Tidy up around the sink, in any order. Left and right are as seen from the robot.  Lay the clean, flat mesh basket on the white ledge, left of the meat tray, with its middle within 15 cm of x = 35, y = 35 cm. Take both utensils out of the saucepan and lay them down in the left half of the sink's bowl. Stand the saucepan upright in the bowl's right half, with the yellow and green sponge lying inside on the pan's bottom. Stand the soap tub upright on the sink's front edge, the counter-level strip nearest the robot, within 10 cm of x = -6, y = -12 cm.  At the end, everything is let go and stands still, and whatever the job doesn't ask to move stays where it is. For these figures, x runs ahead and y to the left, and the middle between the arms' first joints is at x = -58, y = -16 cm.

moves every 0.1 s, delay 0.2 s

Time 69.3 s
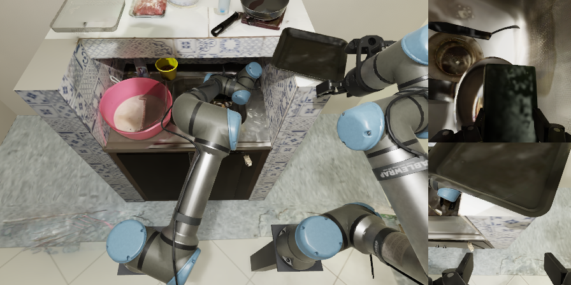C558 R592626376497588548600500506087 L517742485459585534487458590059

hold
hold
hold
L500506501494501499490
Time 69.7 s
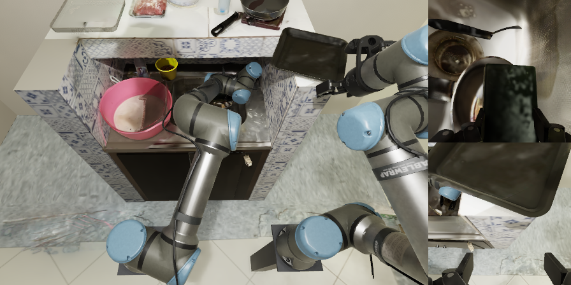C558 R592626376497588548600500506087 L517743486458585533485458590059

L500513500488501498490
L500511500489501498490
L500511500490500498490
L501513500488501498490
L500511501489501498490
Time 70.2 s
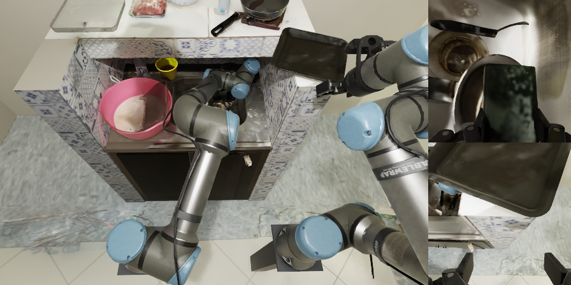C558 R592626376497588548600500506087 L517746486460589523485469594059

L500511499493501499490
L500513499495500499490
L500516500495500499490
L500517500494500499490
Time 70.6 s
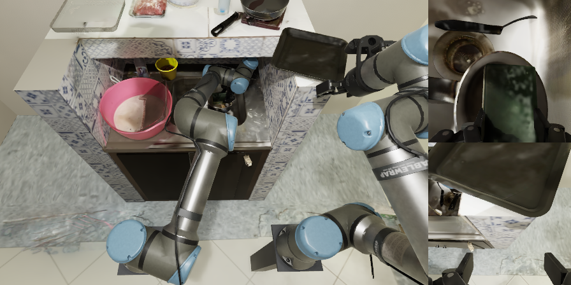C558 R592626376497588548600500506087 L517750485462591513486480597059

L500516499495500500490
L500512500496500500490
L500509500
L500504500
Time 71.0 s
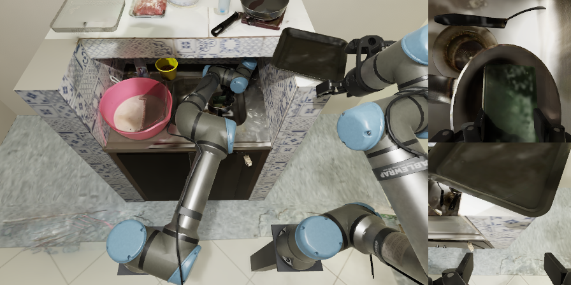C558 R592626376497588548600500506087 L517756485462592507485487598059

L500502500
L500500500500500500514
L500499500500500500511
L500500500500500500511
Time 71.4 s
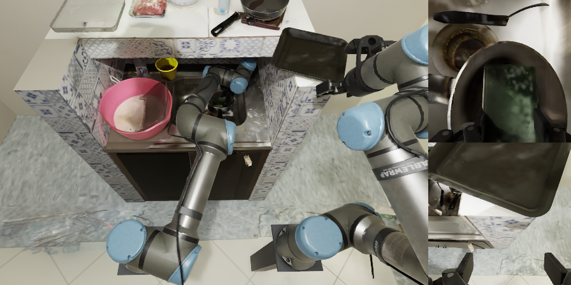C558 R592626376497588548600500506087 L517758485462592505485488598059

L500500500500500500505
hold
hold
hold
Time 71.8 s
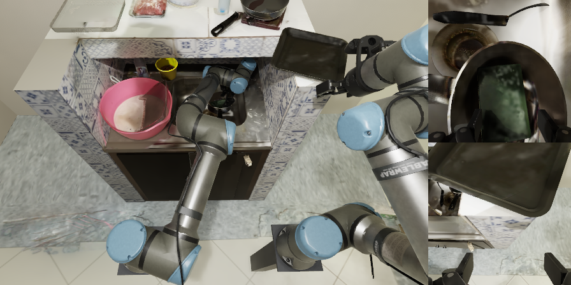C558 R592626376497588548600500506087 L517758485462592505485488598070

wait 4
L500494500501500500500
L500488500
L500482500502500500500
L501480501
L500481500503500500500
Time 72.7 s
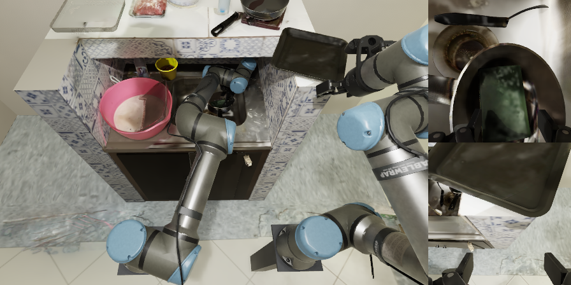C558 R592626376497588548600500506087 L517756485462592506485488598070

L501484500
L500483499507500500500
L501483498511500501500
L501482497512500501500
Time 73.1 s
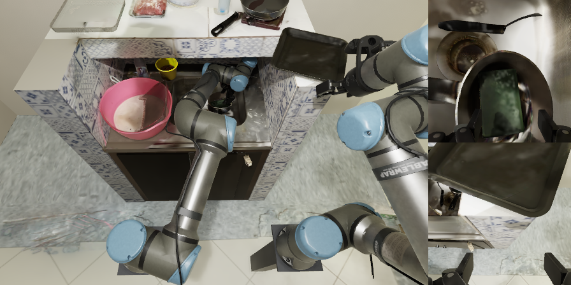C558 R592626376497588548600500506087 L517750485462592509485485598070

L501483497512500501500
L501483497513500500500
L501484497512500500500
L501490499507500500500
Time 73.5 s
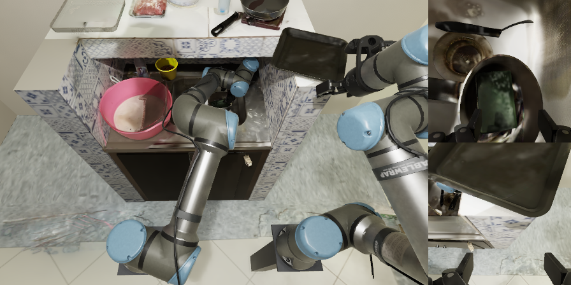C558 R592626376497588548600500506087 L517745484462590522485471594070

L500495500
L500497500
L501497500
L501497500
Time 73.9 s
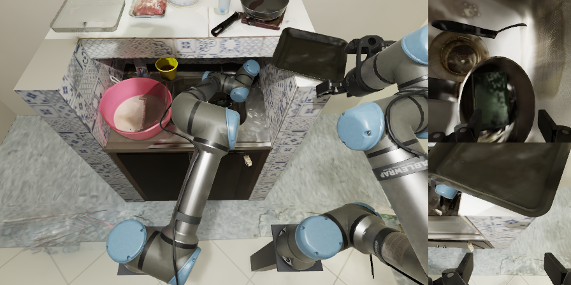C558 R592626376497588548600500506087 L517743484462588529485463592070

L501497500
hold
hold
hold
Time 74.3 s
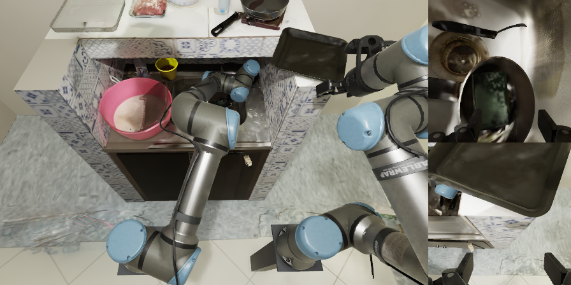C558 R592626376497588548600500506087 L517742484462588529485463592070

hold
L500498499500501500500
L500493495501505501500
L499486489501509501500
L499479482502513502500
L498473476502516502500
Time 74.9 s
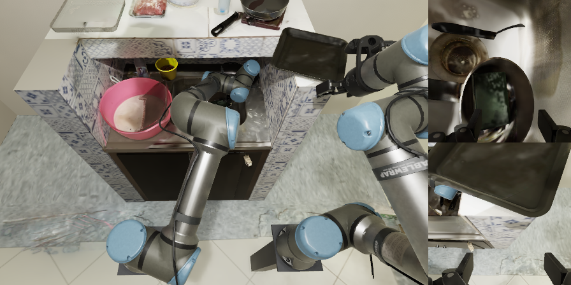C558 R592626376497588548600500506087 L517741483462587530487463592070

L496470469503519503500
L494467462503520504500
L493468457503520505500
L492469455504519505500
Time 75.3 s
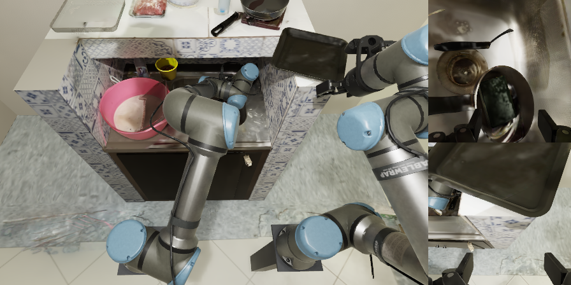C558 R592626376497588548600500506087 L516731473467585541509459591070

L491472456504518505500
L491477459503515504500
L493482468502511504500
L496489479502507502500
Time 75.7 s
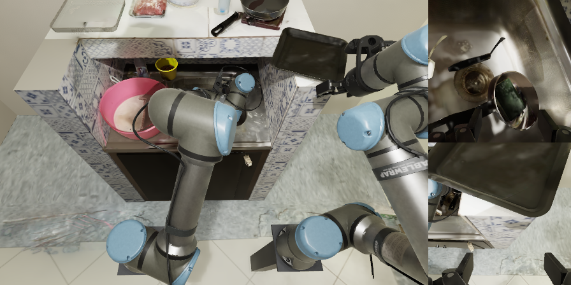C558 R592626376497588548600500506087 L512720457473581552532456584070

L499495491501503501500
L500499498
hold
hold
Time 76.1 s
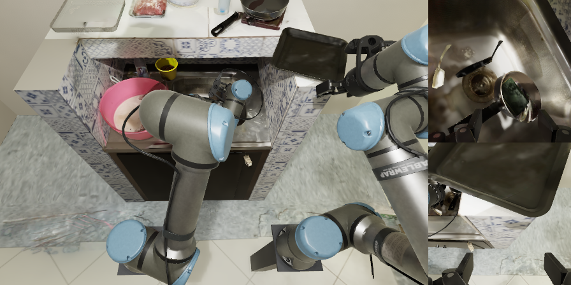C558 R592626376497588548600500506087 L511716450475579556540456580070

hold
L495497501
L482487501500502498500
L462471500500504496500
L444454497500506493500
L431441491502508492500
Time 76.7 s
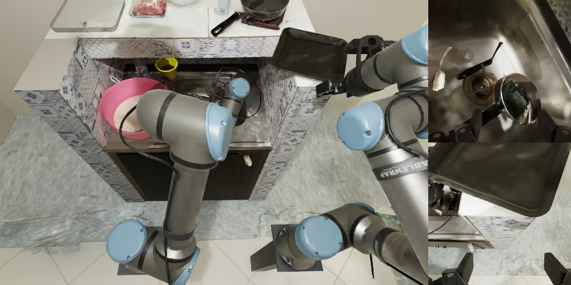C558 R592626376497588548600500506087 L507713450477580556541455580070

L423432482504509491500
L420427472508511492500
L422425462511512493500
L429427453514513496500
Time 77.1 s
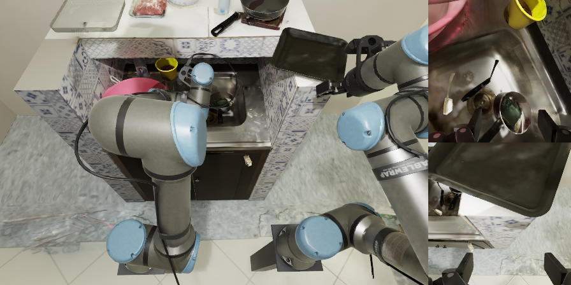C558 R592626376497588548600500506087 L482692446491579560544449574070

L439432446516513499500
L452440443518512502500
L464449444518511504500
L476459449517509506500
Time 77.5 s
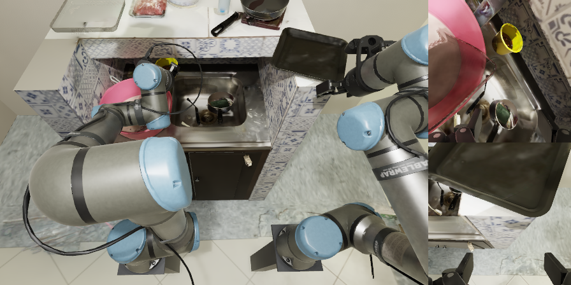C558 R592626376497588548600500506087 L457665430506568573551435556070

L485468458514508507500
L491479468511506506500
L496488480507504504500
L498497491503501501500
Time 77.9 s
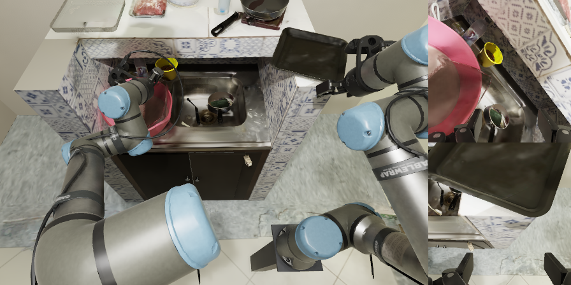C558 R592626376497588548600500506087 L448651412511552585561429535070

L500500498
hold
hold
hold
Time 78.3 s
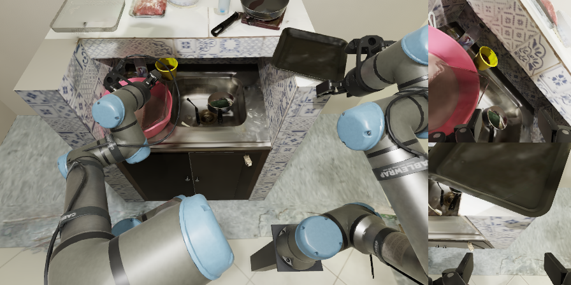C558 R592626376497588548600500506087 L447648409512548587564429531070

R491506503500499501500
R468522509500497505500
R435543514499495509500
R407563511497493513500
R392574498495491514500
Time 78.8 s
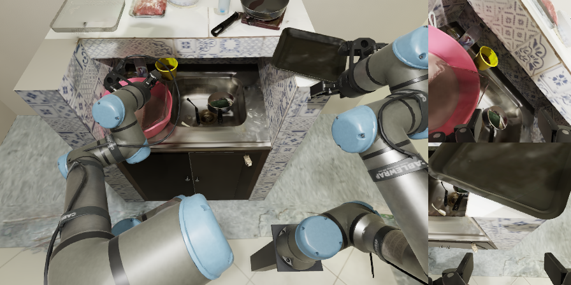C558 R585631378493588548600504508087 L447649409512548587563429531070

R392578482494490515500
R405571469493491513500
R427559466493493511500
R455538473495495507500
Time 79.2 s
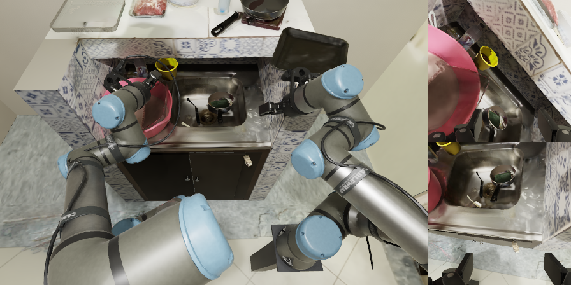C558 R548657376472587541596522519087 L447649409512548587563429531070

R481518487498498503500
R495504496
hold
hold
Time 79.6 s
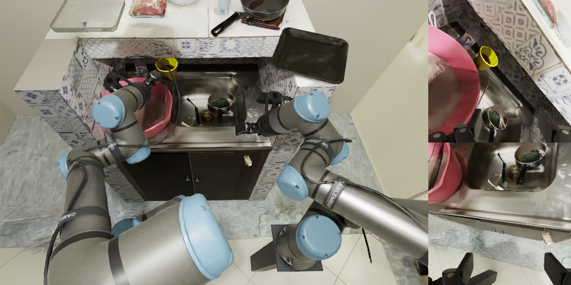C558 R533670368463586535592531522087 L447649409512548587563429531070

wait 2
R498499503
R492497510502499500500
R483493521504497501500
R475491533507496501500
R467490544508495502500
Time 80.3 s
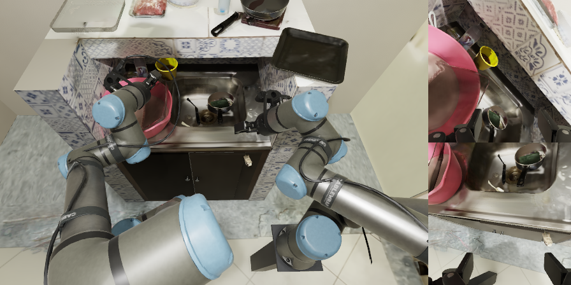C558 R531669370463586536592531523087 L447649409512548587563429531070

R461492554510495501500
R457495563512495501500
R455501569514494501500
R454508575515494501500
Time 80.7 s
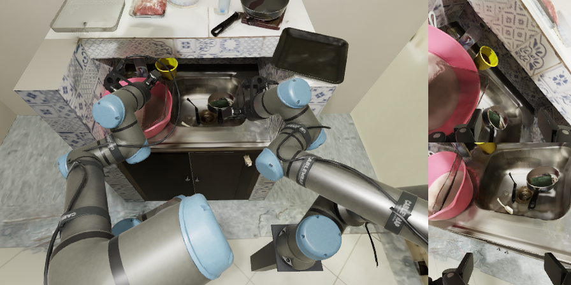C558 R519666387459581542590529532087 L447649409512548587563429531070

R456516578516494500500
R459523579516495499500
R464532577517495499500
R469539574516495498500
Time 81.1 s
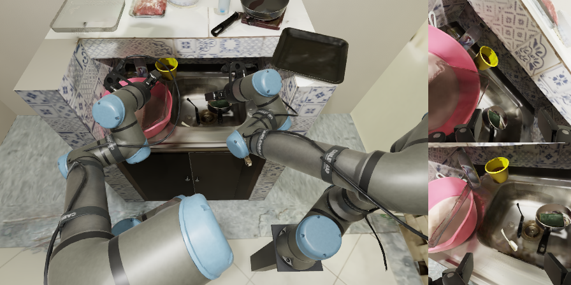C558 R503669414455571554587522544087 L447649409512548587563429531070

R476546569516496498500
R483548562515497497500
R489551554515497498500
R494549545513498497500
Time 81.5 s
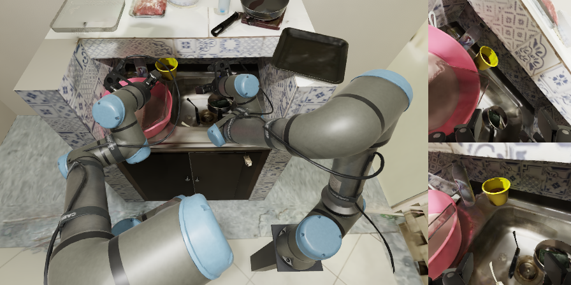C558 R492683441453560565585510552087 L447649409512548587563429531070

R498546536511498497500
R501539527509499497500
R502531520507499498500
R502520512504500499500
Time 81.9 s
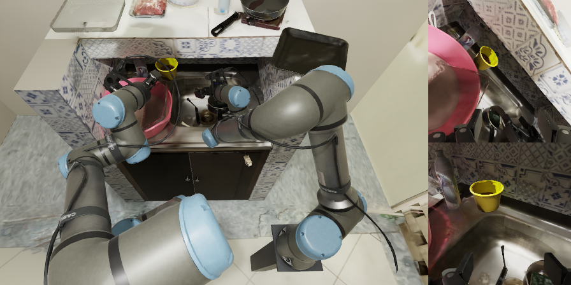C558 R490700457453551572583499555087 L447649409512548587563429531070

R501509505
R501503501
hold
hold
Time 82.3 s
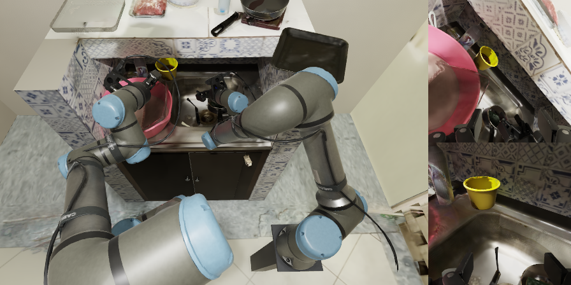C558 R490706461453548575583495555087 L447649409512548587563429531070

hold
R498501502
R491502507501497499500
R481503514501495498500
R471504521501492497500
R463505526501490497500
R456505531502487496500
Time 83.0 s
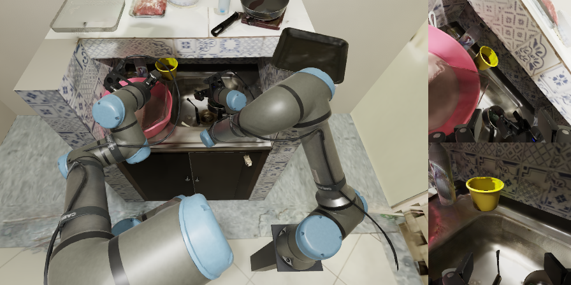C558 R486707464451548573581493558087 L447649409512548587563429531070

R451506533503485496500
R448505535503484496500
R448505535504483496500
R449503534504482496500
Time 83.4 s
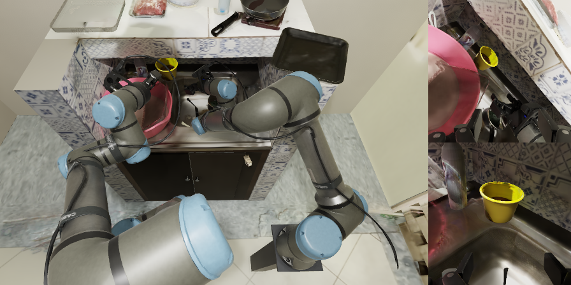C558 R470709475442548566570488571087 L447649409512548587563429531070

R450501531505482496500
R454500528506482497500
R458498524506482497500
R463497520506482498500
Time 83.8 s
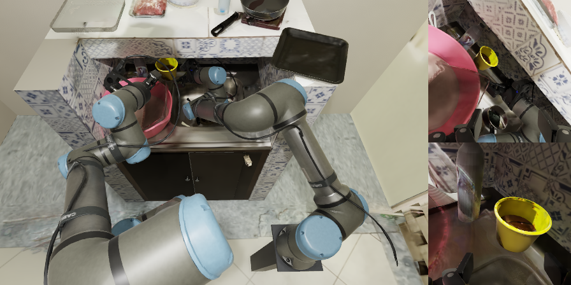C558 R452709488431548554551480583087 L447649409512548587563429531070

R468495515506482498500
R473495511507483499500
R478494507506485500500
R482494504505487500500
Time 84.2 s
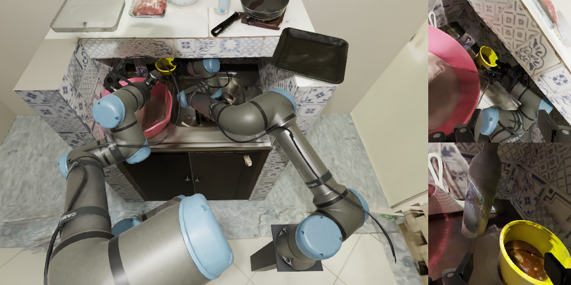C558 R438708495421546541531472591087 L447649409512548587563429531070

R487494502505489500500
R491495500504491500500
R494496499503493501500
R497498499502496501500
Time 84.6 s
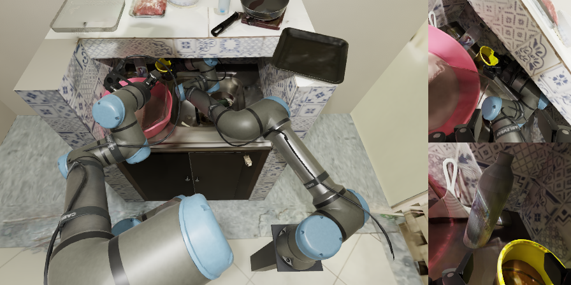C558 R432706497415544531516466593087 L447649409512548587563429531070

hold
hold
hold
hold
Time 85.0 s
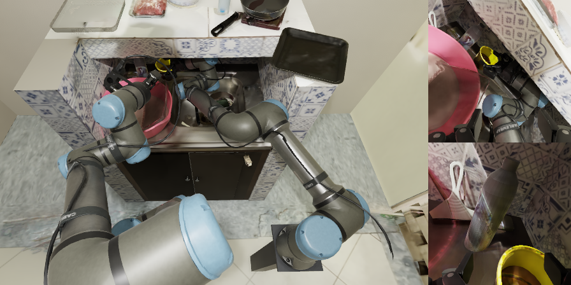C558 R431705496414542527511463592087 L447649409512548587563429531070

hold
R500506500499500500460
R500511500499499500460
R499514500499499500460
R500513500500500500470
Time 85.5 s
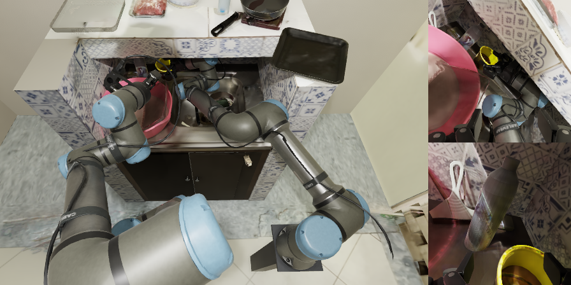C558 R431706496414542527511464592078 L447649409512548587563429531070

R501512500500500499486
R500511499500500499493
R499509499
R499507499
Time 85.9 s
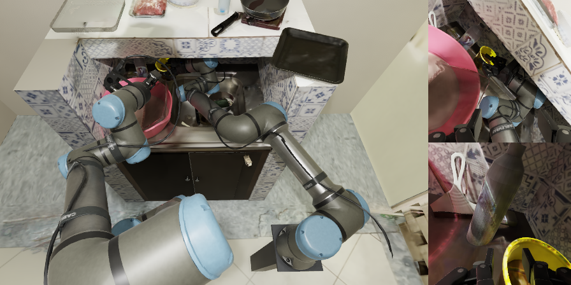C558 R431711496414543527511464593039 L447649409512548587563429531070

R499503499
hold
R499500500500500501461
R499499500500500501461
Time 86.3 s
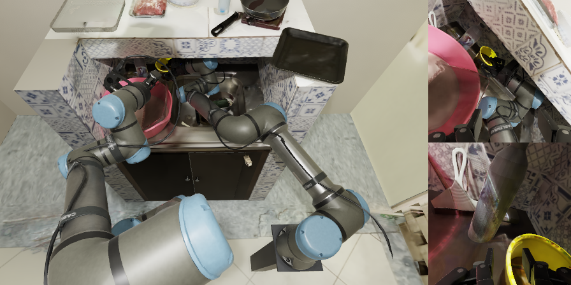C558 R431713496414543527510464593039 L447649409512548587563429531070

R499499500500500500462
R500500499500500500479
R500499500500500500492
R500499500500500500492
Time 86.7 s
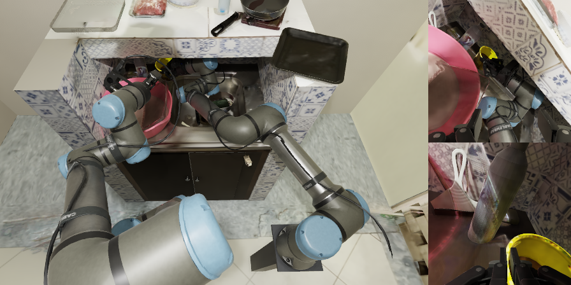C558 R431713496414543527511464593008 L447649409512548587563429531070

R500499500500500500492
hold
hold
hold
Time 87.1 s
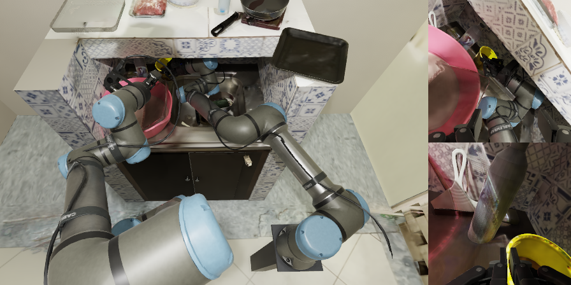C558 R431713496414543527511464593008 L447649409512548587563429531070

hold
R501494500
R503488500
R504483500
R504480501
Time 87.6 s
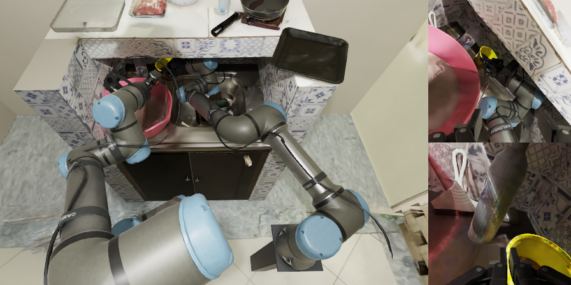C558 R431712496414543527511464593008 L447649409512548587563429531070

R504483502
R500500500500500500492
R500500500
R500510501
